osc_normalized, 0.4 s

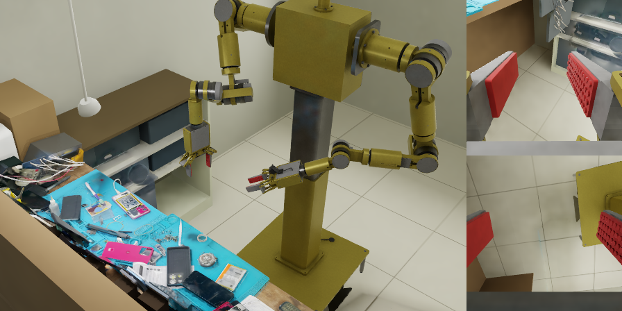R 441 -225 77, -1 1 -100, -98 21 1, 83. L 364 -36 55, 43 -80 -42, -88 -48 1, 44. Base. Camera 1670 894 1283, -65 -51 -56, -61 79 0

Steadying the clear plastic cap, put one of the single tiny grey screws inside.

[0.000, 0.000, 0.000, 0.000, 0.000, 0.000, -1.00, 0.000, 0.000, 0.000, 0.000, 0.000, 0.000, -0.11, 0.129, 0.015, 0.013]
